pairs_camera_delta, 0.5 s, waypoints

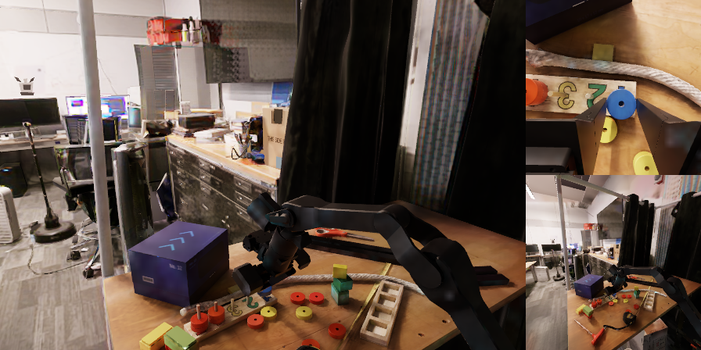R 5 260 774, -27 77 58, 77 -19 61, 33. Camera 506, -2 -96 -27

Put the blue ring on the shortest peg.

position x=-4 y=+3 z=+5 rotation rx=+0.0 ry=-0.2 rz=-0.2 grip=-6
